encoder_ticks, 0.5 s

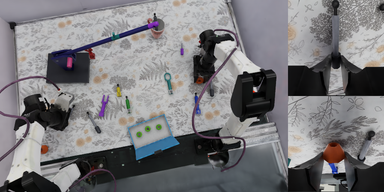R joints 0 117 81 -62 -3 14, 305 -291 24, -13 4 -99, -26 -97 -1, 38. L joints 15 83 46 -46 11 46, 218 358 31, 17 -14 -98, -53 -85 3, 18. Camera 116 9 883, 18 -3 -98, -18 -98 0
2043,3374,2968,1341,2014,2211,38,2216,2990,2570,1520,2168,2576,18

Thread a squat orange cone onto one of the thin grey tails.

2160,3035,2813,1554,1898,2236,0,2146,2730,2503,1673,2527,2415,0
